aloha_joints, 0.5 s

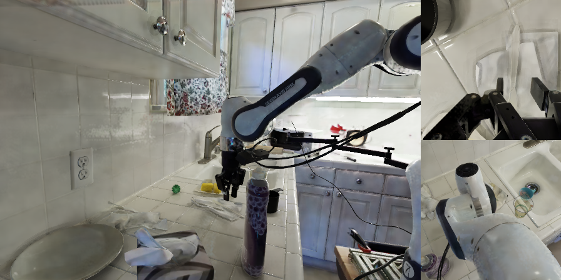R joints -7 6 -10 -125 2 131 16, 524 -159 259, -1 -1 -100, 56 83 -1, 33. Camera 449 572 575, 20 -97 -16, -98 -21 3
[-0.120, 0.100, -0.178, -2.176, 0.035, 2.279, 0.271, 0.40]

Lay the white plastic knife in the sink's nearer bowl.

[-0.120, 0.108, -0.175, -2.164, 0.053, 2.285, 0.277, 0.41]
